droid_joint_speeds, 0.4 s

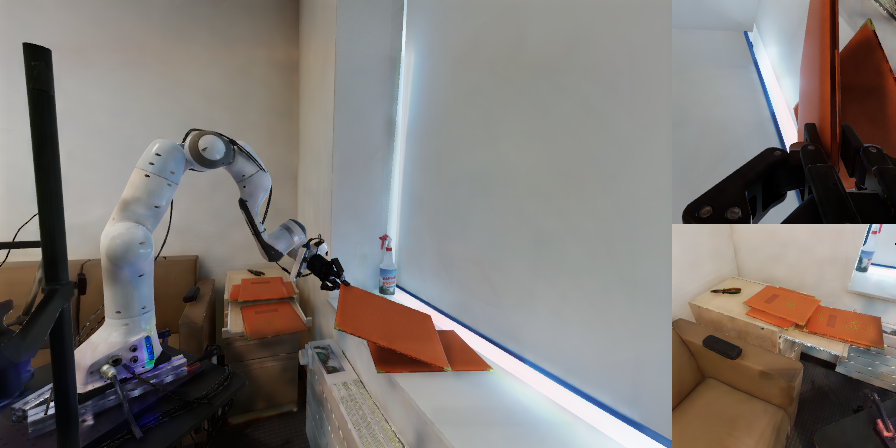R joints -20 23 -3 -122 -88 117 48, 473 -417 225, -13 -91 -39, 2 39 -92, 17. Camera -348 -858 546, 86 50 -11, 51 -86 3

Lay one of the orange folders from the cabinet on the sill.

[0.06, 0.39, -0.08, 0.19, -0.34, -0.10, 0.30, 1.00]
